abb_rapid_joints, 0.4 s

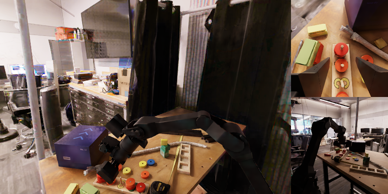R joints 14 123 106 -37 -2 -3, 537 144 71, 56 18 -81, 31 -95 0, 53. Camera 158 447 480, 54 -80 -25, -83 -56 -1
MoveAbsJ [14.3,122.8,105.8,-36.9,-2.2,-3.0], vmax, fine, tool0;
g_MoveTo 53.2;

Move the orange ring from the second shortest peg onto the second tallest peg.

MoveAbsJ [13.7,107.9,81.7,-27.6,-2.6,-3.5], vmax, fine, tool0;
g_MoveTo 53.1;
